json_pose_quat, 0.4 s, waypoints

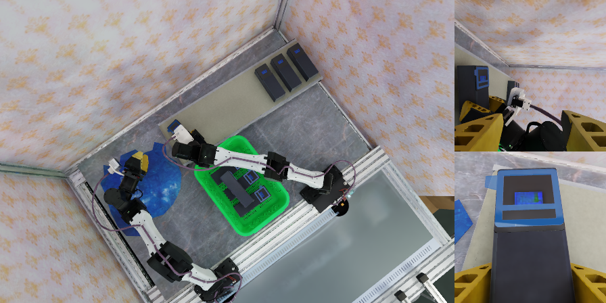R 522 10 83, 62 -6 -78, 3 -99 10, 56. L 554 182 225, 44 -90 -4, 4 -3 100, 51. Camera 241 35 1424, 10 -9 -99, -66 -75 0
{"right": {"position": [0.522, 0.010, 0.083], "rotation": [0.043, 0.943, 0.031, 0.329], "gripper": 0.056}, "left": {"position": [0.554, 0.182, 0.225], "rotation": [0.676, 0.701, 0.173, 0.148], "gripper": 0.051}}

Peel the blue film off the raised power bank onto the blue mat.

{"right": {"position": [0.528, 0.017, 0.131], "rotation": [0.012, 0.927, 0.021, 0.373], "gripper": 0.014}, "left": {"gripper": 0.052}}
